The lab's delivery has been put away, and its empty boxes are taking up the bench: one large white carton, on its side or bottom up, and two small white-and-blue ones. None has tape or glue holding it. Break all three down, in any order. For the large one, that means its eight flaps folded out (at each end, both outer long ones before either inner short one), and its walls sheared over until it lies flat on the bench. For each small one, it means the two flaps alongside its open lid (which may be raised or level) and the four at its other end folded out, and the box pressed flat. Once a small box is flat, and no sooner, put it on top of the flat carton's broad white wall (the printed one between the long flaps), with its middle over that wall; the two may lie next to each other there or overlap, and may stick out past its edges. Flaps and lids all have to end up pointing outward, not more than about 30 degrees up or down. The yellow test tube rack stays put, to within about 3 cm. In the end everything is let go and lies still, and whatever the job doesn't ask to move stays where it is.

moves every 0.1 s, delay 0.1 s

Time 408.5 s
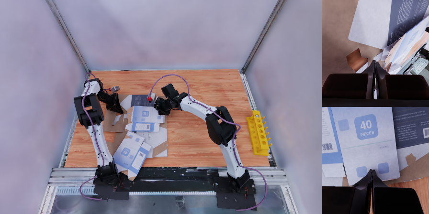C558 R490730383435574514522501598000 L434733388566575499575434499000

L542461500498498492500
L534462500499497492500
L528463502500496492500
L525463503501495492500
L528463503501495492500
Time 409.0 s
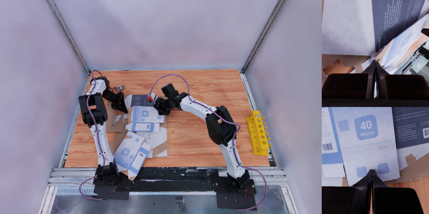C558 R490730383435574514522500598000 L442733388565576495576435499000

L530463502502496491500
L532462501502496491500
L535460500501497490500
R500501498 L536458500501497489500
R500501498 L537457499501497488500
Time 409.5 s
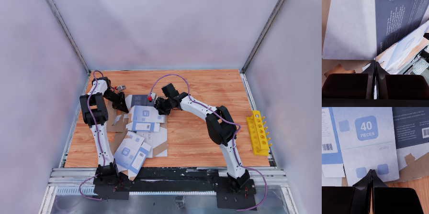C558 R490730383435574515522500597000 L443735390562578496578438499000

R500501497 L535456498501497487500
R500501497 L528458499501497488500
R500501497 L522461500501496488500
R500501497 L519461500501496489500
R500501498 L519461500502496489500
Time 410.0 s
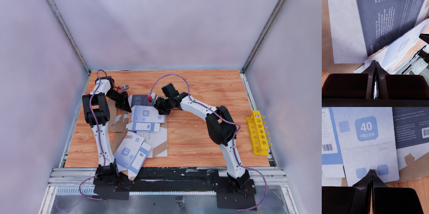C558 R490730383435574515522500597000 L447733390563578495578437500000

R500501498 L519461500502496489500
R500501498 L518463500502497489500
R500501498 L515468499502498490500
R500501498 L512478498500499491500
R500501498 L508490498499499494500
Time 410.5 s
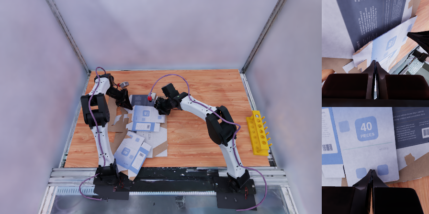C558 R490730383435574515522500597000 L450725390567574499574433500000

R500501498 L504498499498500496500
R500501498 L502501501
R500501498 L500503501
R500501498 L499504503
R500501498 L498504503
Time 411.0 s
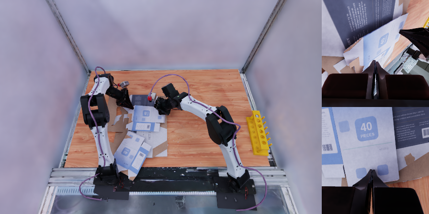C558 R490730383435574515522500597000 L452723389571571498571429502000

R500501498 L498504503
L499505502
L499506501
R500501498 L499506500
L499505500
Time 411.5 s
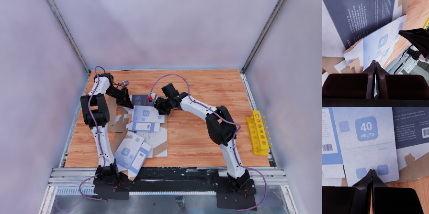C558 R490730383435574515522500597000 L452723390571571499571429501000

L499503500
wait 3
L503506498
L507512496
L510517494
L512519492
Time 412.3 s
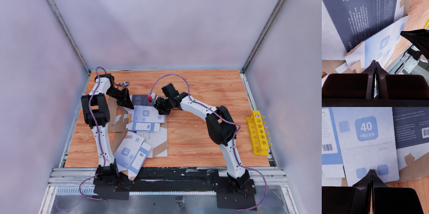C558 R490730383435574515522500597000 L453725390571571498571429501000

L509513495
L505509499502497501500
L502507501502497501500
L500507500502497501500
L500504501502497501500
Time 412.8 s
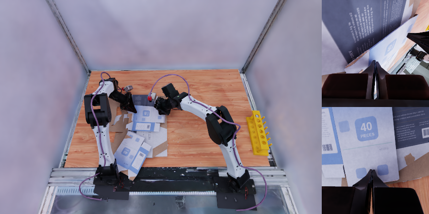C558 R490730383435574515522500597000 L456731387571571496571429501000

L500505500
L499507500
L499508500
L498507500
L498506500
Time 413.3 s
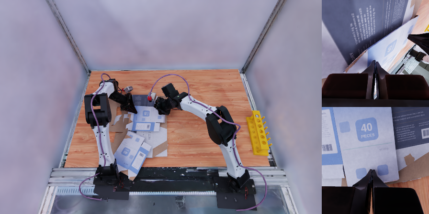C558 R490730383434574515522500597000 L457733387571570497570429502000

L498505500
L498504500
L498504500
L498503500
L497503501
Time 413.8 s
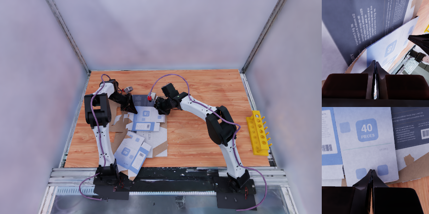C558 R489730383434574515522500597000 L457733387572570498570429502000

R501501499 L497503501
L497503501
L497503501
L497503501
L497502501
L498502501
L498502501
L498502501
L498502501
L498502501
L498501501
L499501501
L499501500
hold
L498502500
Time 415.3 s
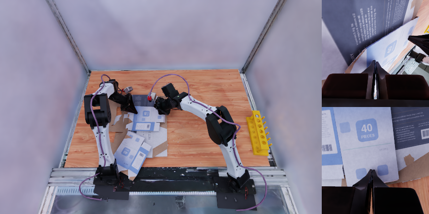C558 R489730383434574515522500597000 L457733387571570498570429502000

L499501500
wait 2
L500504500
L500506500
L500506500
L500506500
R501486499 L500498500
R501471499 L500491500
R513464495500500499517 L500486500
R524457495501500501517 L500481500
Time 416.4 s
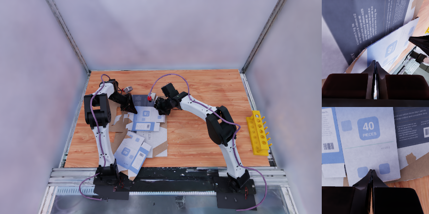C558 R490730382436576513522503597001 L456733387570571499571430502000

R531451497504501503516 L501477500
R545440498506501504520 L499460485501504504514
R552429499508501506518 L497443469502507509511
R536428509512500509531 L500444471502506507521
R514430516515499513519 L506451473500505501511
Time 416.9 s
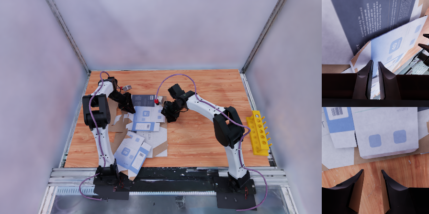C558 R507728373445583504524511596037 L452729386561580500579439496013

R508431515516498514513 L510463468497505501508
R511435508514496513500 L509473459494506503500
R522431505513497512500 L509470450494507506500
R516431510514498513500 L511466459496506502512
R507437515515499513500 L511469457499506504512
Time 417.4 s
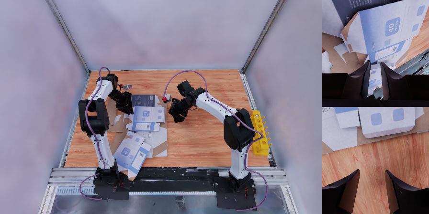C558 R516720371445583504524511596052 L451721378549587500587452488023

R496447515515498513500 L511479451498507506509
R490456513514497512500 L512488448496507507500
R489457514514497512500 L513487448499508509512
R489455515514497512500 L511486449500508510512
R490456515514498512500 L510488453500506509509
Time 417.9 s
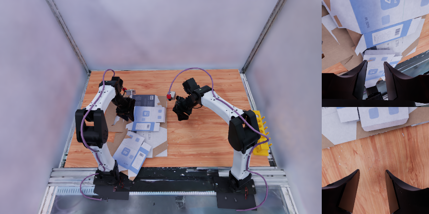C558 R519716371443582505524510596052 L452717364534594498592467478040

R491460516513499510500 L509488453500506510513
R494469515511500508500 L509490452500505511512
R496482512507501504500 L508493454499504509509
R498494509504501501500 L508498451498503509508
R499500505 L506503452498502508507
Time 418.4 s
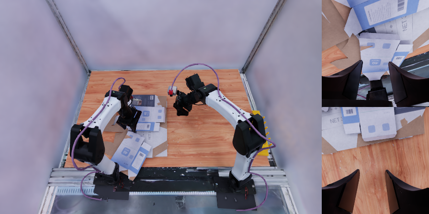C558 R517705374435575513522502598052 L453715349515599502592487464056

R500503503 L506508451497501508505
R501504501 L506509455497500506500
R501504501 L505508464497499503500
R502505500 L505507470497497501500
R502505500 L505506473496497500500
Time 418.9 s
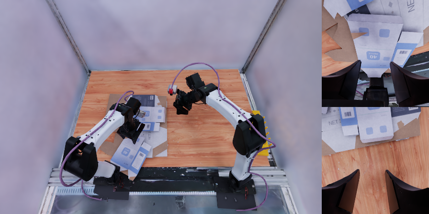C558 R516704375434574515522500598052 L454719335502600505591501458062

R501505500 L507504476496497499500
R501505499 L507503477495498499500
R501505499 L507502478495498498500
R500505499 L506502478494498498500
R500504498 L505502478494498498500
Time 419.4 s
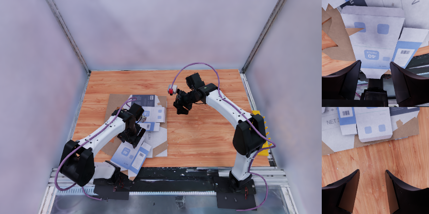C558 R517704376435575516523499597052 L454722331497600507590505457062

R500504498 L506502478494498498500
R500504498 L506501480494498498500
R500504498 L506499482493497497500
R500504498 L505497485493497497500
R500502498 L505497485493497496500
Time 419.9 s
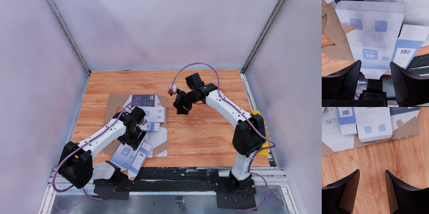C558 R517705376435575515523500597052 L454723329496600508590507456062

R500501498 L505497485493497496500
L505497485493497496500
L505497486493498497500
L504498487494499497500
L503498490495499498500
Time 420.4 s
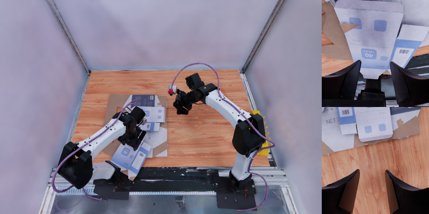C558 R517705376436575515523500597052 L454723328497600507591506459062

L503498494497500498500
L502498497
L502499500
L501499502
L501499503
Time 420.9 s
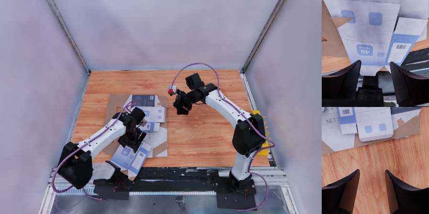C558 R517705375436575515523500597052 L455723325499600502591502459062

L500499503
L500499503
L500499503
L500499503
L500499502
L500499502
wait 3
L500509502
L501518502500502500500
L501524502
L500530500499503501500
L499530498498503502500
L499523499499503501500
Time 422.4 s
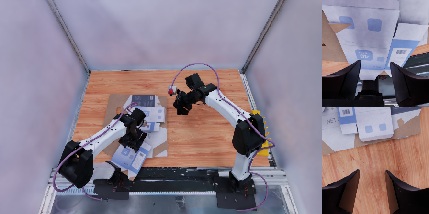C558 R517705375436575515523500597052 L455727326499600503591502458062

L500520499
L499518498
L498520497
L497519495498502502500
L497519495497502502500
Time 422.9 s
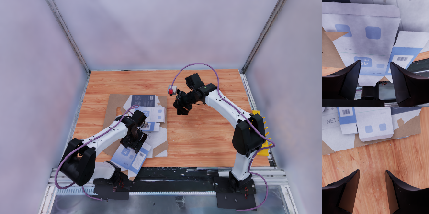C558 R517705375436575515523500597052 L456731327500600505591502458062

L497519495498502502500
L497517495498502502500
L496515495498501502500
L496513495497501502500
L496512494497501502500
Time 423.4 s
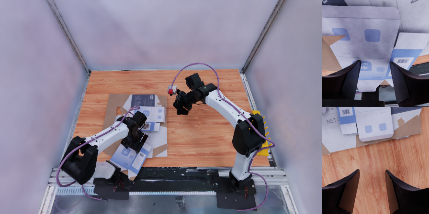C558 R517705375436575515523500597052 L456733327500600505590502457062

L496512494497501502500
L496511494497501501500
L496510494497501501500
L496509494498501501500
L496509494498501502500
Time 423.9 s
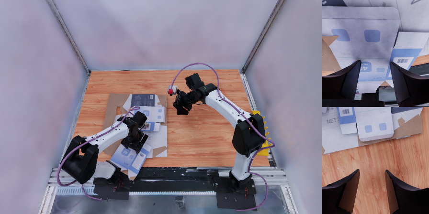C558 R517705375436575515523500597052 L456734327500600504590502457062

L495509494498501502500
L495509494498501502500
L496509494497501502500
L496509494497501501500
L496509494497501501500
L496509494498501501500
L496509494498501502500
L500507496498502502500
L504504498498503502500
L510504496498507502500
L514505494497510501500
L518504493498512500500
L520504493498513499500
L523504494498517499500
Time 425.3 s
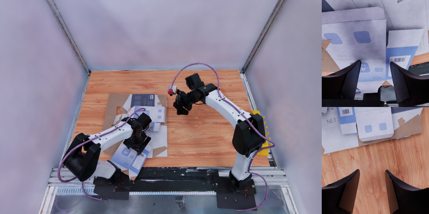C558 R517706375436575515523500597052 L459734326497600504585505448062

L524504495497520498500
L525503496497522497500
L524503498497522496500
L522503499498517495500
L522502501498517494500
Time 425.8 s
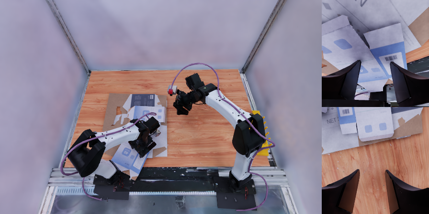C558 R517706375436575515523500597052 L463734324494600503569507428062

L523502503498518494500
L523502504498517494500
L524502505498518493500
L524502506498519493500
L523502505498517493500
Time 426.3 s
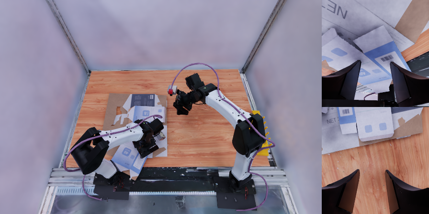C558 R517706375436575515523500597052 L466735324493600503554506416062

L521502505499513493500
L518501503499508493500
L516501503499504494500
L515501502499503494500
L515501502499502494500
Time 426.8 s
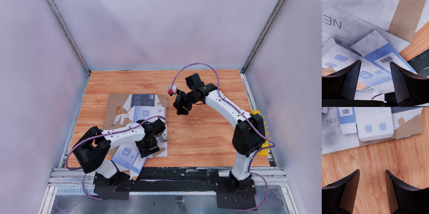C558 R517706375436575515523500597052 L468735325494600502544505410062

L514501502499501494500
L512501501499501495500
L510501501499500495500
L509502501499500496500
L509502500499500496500
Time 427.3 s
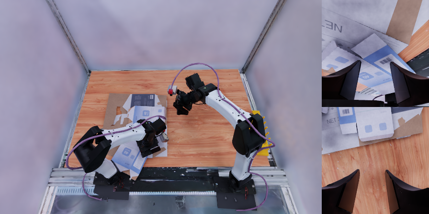C558 R517706375436575515523500597052 L469735325496600502543504410062

L509502500499500496500
L509502500499500496500
L509502500499500496500
L509502501499500496500
L509502500499500496500
L509502501499500496500
L508502500499500496500
L508502500500500496500
L505506500499500496500
L502509500499500496500
L502509499499500496500
L502509499499500496500
L507509493499506496500
L511509488499511496500
L510509488499511496500
L512510486499513496500
L510510486498513496500
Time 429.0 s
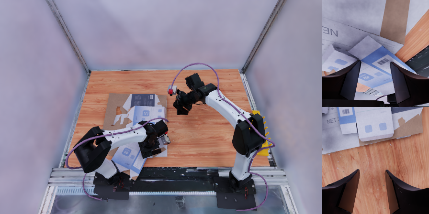C558 R517706375436575515523500597052 L471735324496600503535504406062

L510510486497513497500
L506509488497509497500
L503509488497508498500
L501508488497508500500
L501508486497509500500
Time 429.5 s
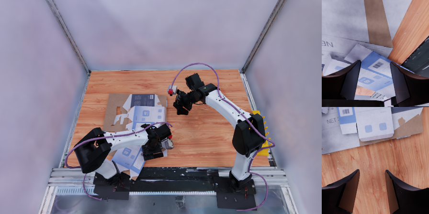C558 R517706375436575515523500597052 L475735322500600504522504403062

L499508485497509501500
L494507488497506503500
L489507490497503504500
L486506492497501505500
L485506492497500505500
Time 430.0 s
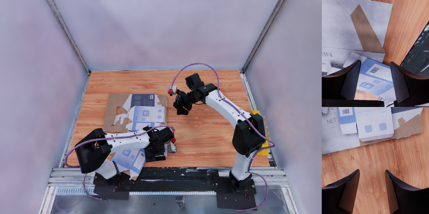C558 R517706375436575515523500597052 L479736320505600504513503401062

L485506492497499505500
L485506492497499506500
L485506492497499505500
L485506492497499505500
L485506492497499505500
L486506492497499505500
L486506492497499506500
L486506492497499506500
L486505493497499506500
L489499494497499506500
L492492496497499506500
L495486498497499506500
L500480501497499505500
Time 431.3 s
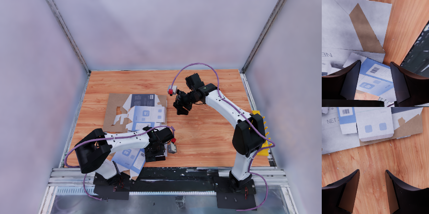C558 R517706375436575515523500597052 L479736320505600503512503401062

L491475506498492504491
L480472512500484503491
L469472515500478504482
L462470518501473504487
L462470518502472503481
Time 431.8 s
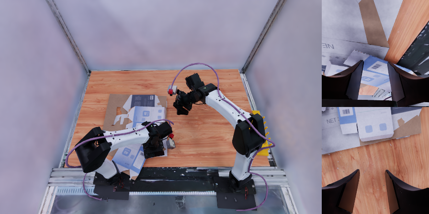C558 R517706375436575515523500597052 L475732322501600499523499403047

L462472517502472503488
L459476517502472503484
L457480516502472503491
L455484516502473503486
L454486514502473503491
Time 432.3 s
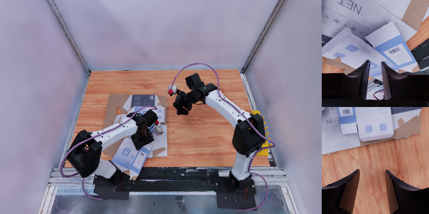C558 R517706375436575515523500597052 L462727329501600499553499415024

L453489512501474504486
L452490509500474505492
L453492507499476505486
L457493505499478505492
L464493503499482504500
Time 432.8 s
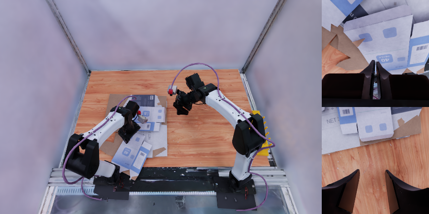C558 R517706375436575515523500597052 L448726336501600501578499438002

L471496503499486504500
L476498502499489504500
L480500502499491504500
L483500502499493504500
L484500502499494504500
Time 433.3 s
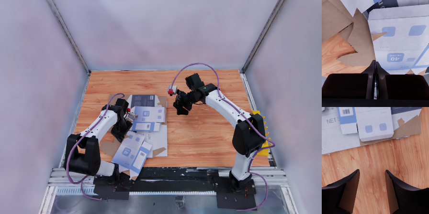C558 R517706375436575515523500597052 L440726338501600500587499451000

L485500503500494504500
L484501503500493504500
L485501503500493504500
L487499502500495504500
L489498500500496504500
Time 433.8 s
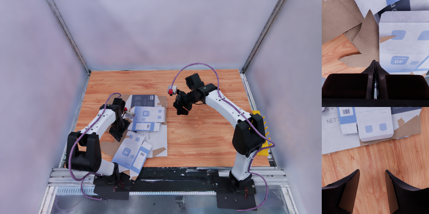C558 R517706375436575515523500597052 L437728339501600499590499457000

L490497499500497504500
L491496498500497504500
L491496497499497504500
L491496497499497504500
L491496497499498504500
